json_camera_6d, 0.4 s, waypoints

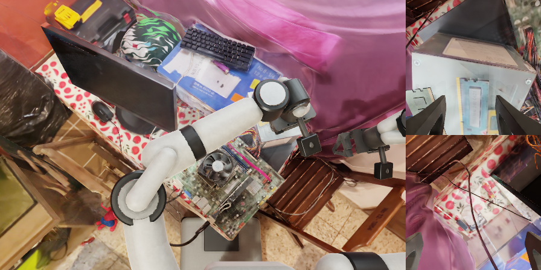R 436 41 854, -22 33 92, -96 11 -27, 89. L 201 -27 737, 1 31 95, -93 36 -11, 43. Camera 1198, -1 -30 -95
{"right": {"position": [0.436, 0.041, 0.854], "rotation": [0.186, 0.939, -0.290, -0.957, 0.107, -0.269], "gripper": 0.089}, "left": {"position": [0.201, -0.027, 0.737], "rotation": [0.377, 0.880, -0.289, -0.926, 0.362, -0.107], "gripper": 0.043}}

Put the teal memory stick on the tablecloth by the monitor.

{"right": {"position": [0.436, 0.041, 0.854], "rotation": [0.186, 0.939, -0.289, -0.957, 0.107, -0.268], "gripper": 0.089}, "left": {"position": [0.200, -0.021, 0.755], "rotation": [0.379, 0.879, -0.289, -0.925, 0.361, -0.116], "gripper": 0.042}}
